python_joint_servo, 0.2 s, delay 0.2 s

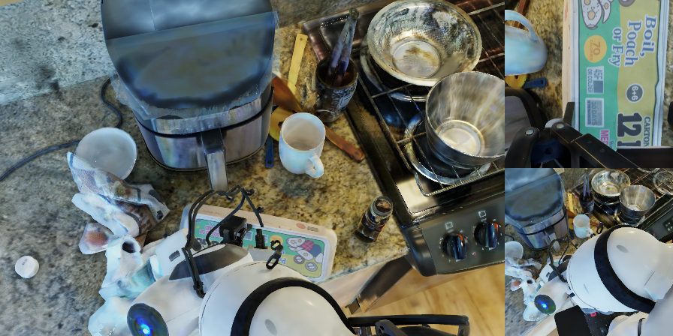R joints 6 -8 26 -165 -83 147 35, 346 119 87, 52 -36 -77, -77 17 -61, 86. Camera 57 113 1070, 42 -1 -91, -3 -100 0
arm.servo_j([0.105, -0.140, 0.462, -2.881, -1.441, 2.558, 0.616])
arm.gripper.move(0.086)

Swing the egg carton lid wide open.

arm.servo_j([0.076, -0.132, 0.408, -2.848, -1.323, 2.626, 0.409])
arm.gripper.move(0.087)
